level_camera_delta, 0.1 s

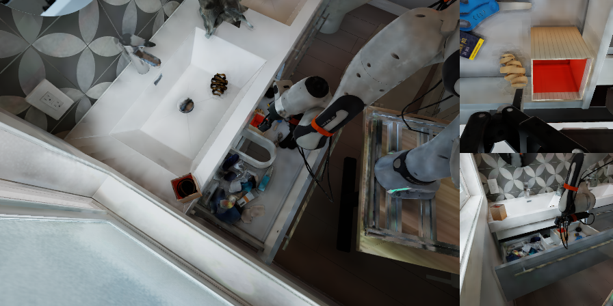R 139 885 429, -29 94 17, -51 0 -86, 88. Camera 751, -1 95 30, 100 1 0

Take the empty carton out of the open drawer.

R498507500
